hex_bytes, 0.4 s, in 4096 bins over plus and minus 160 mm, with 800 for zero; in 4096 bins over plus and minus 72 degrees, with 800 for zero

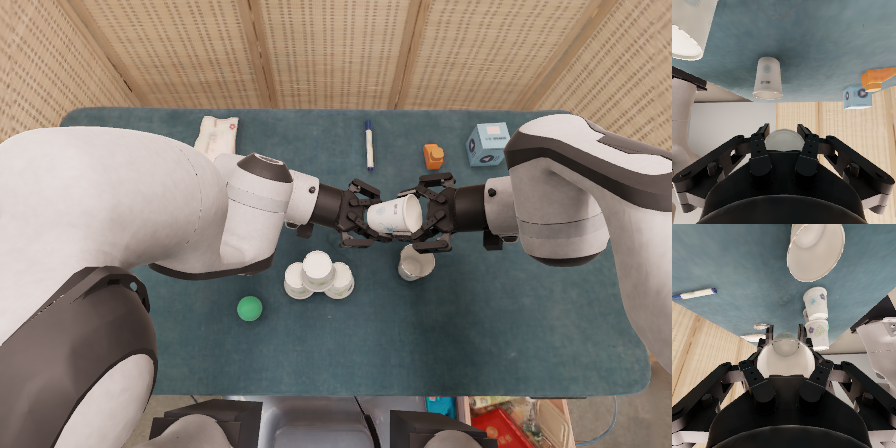R 129 630 257, -80 58 13, -16 0 -99, 67. L 111 675 259, 93 33 -15, 15 1 99, 45. Camera 835, 2 93 36, 100 -2 0

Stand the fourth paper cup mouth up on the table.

8008008008008008003458058017FE800800800457
